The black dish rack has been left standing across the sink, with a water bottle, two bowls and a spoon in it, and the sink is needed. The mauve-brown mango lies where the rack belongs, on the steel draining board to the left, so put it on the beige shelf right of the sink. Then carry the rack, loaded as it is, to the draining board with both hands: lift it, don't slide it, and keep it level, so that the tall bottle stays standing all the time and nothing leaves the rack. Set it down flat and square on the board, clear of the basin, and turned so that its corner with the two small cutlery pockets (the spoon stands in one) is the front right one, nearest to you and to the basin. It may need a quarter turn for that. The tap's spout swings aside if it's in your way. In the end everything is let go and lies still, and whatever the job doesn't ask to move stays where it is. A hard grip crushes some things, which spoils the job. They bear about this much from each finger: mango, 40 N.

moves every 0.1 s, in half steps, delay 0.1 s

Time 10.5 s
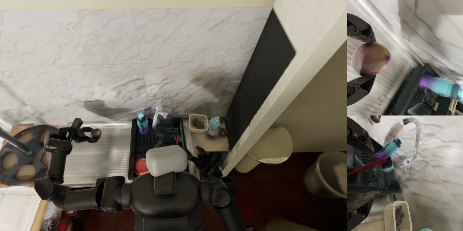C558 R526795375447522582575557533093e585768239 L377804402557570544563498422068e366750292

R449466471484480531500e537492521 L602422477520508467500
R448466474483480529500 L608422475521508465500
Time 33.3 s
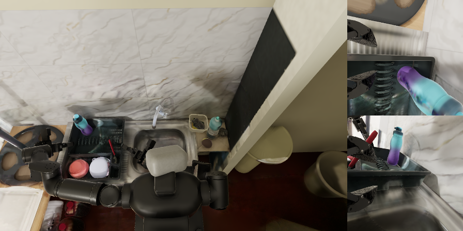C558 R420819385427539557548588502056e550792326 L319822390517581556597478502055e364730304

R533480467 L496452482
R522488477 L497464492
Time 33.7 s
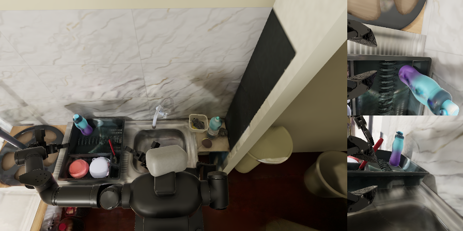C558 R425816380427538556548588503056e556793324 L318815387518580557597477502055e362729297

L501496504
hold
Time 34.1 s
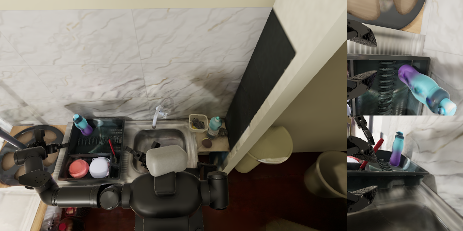C558 R425816380427538556548588503056e556793324 L318815387518580557597477502055e362729297

hold
hold
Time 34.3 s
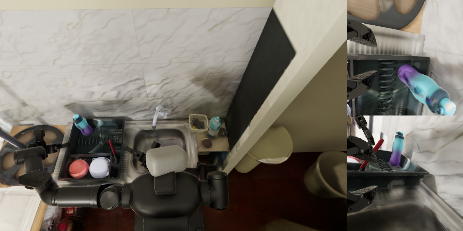C558 R425816380427538556548588503056e557793324 L319815387518580557597477502055e362729297

hold
hold
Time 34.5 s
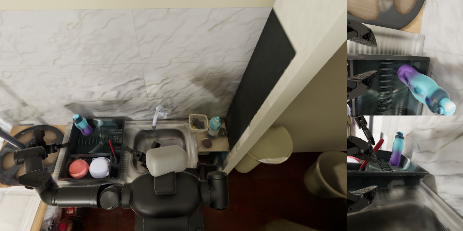C558 R425816380427538556548588503056e557793324 L319815387518580557597477502055e362729297

hold
hold
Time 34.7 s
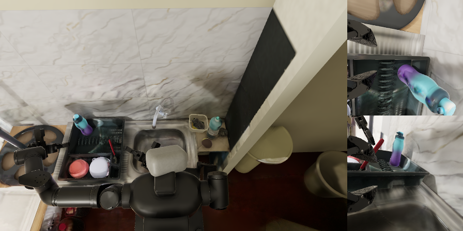C558 R425816380427538556548588503056e557793324 L319815387518580557597477502055e362729297

hold
hold
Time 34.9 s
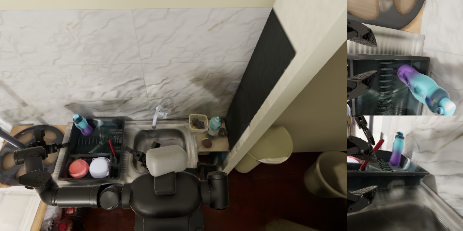C558 R425816380427538556548588503056e557793324 L319815387518580557597477502055e362729297

done
